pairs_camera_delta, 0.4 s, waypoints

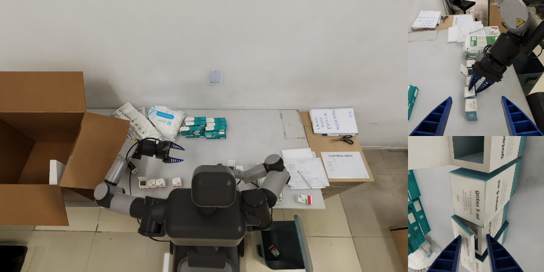R 78 225 1393, -19 -13 97, -1 99 13, 29. L -125 107 1160, 93 23 29, -7 88 -48, 59. Camera 1429, -1 -48 -88

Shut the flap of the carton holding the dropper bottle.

R: position x=+1 y=+8 z=+1 rotation rx=-0.4 ry=+0.0 rz=+0.0 grip=-10 | L: position x=+0 y=+0 z=+0 grip=+1
